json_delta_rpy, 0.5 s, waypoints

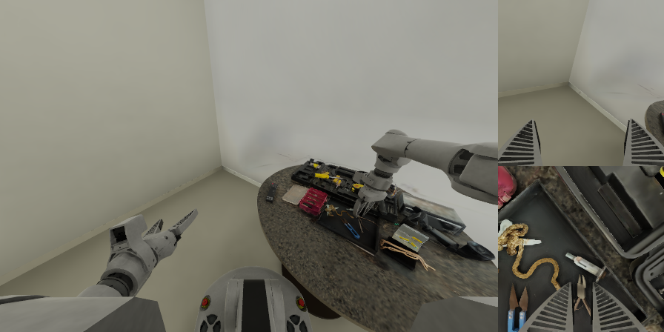R 370 -526 21, 0 0 -100, 18 -98 0, 24. L 218 272 175, 93 2 -36, 13 -95 27, 119. Base. Camera -120 23 583, 86 0 -51, 0 -100 0

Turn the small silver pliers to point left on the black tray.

{"right": {"position": {"x": 1.5, "y": 0.5, "z": -0.8}, "rotation": {"roll": -0.1, "pitch": 0.1, "yaw": 0.4}, "grip": 0.13}, "left": {"position": {"x": 0.1, "y": 0.0, "z": -0.2}}}
